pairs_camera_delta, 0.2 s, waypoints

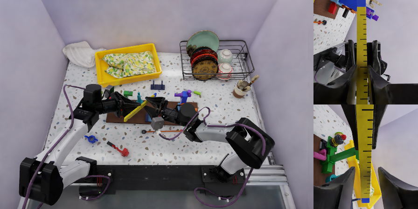R -47 -5 863, -96 -28 9, 19 -82 -54, 39. L -84 7 839, 84 -16 51, 16 -83 -53, 18. Camera 966, 1 -49 -87

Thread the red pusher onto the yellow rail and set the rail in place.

R: position x=-1 y=+1 z=+2 rotation rx=-0.4 ry=+0.4 rz=-0.3 grip=+1 | L: position x=+0 y=+0 z=+0 grip=-15
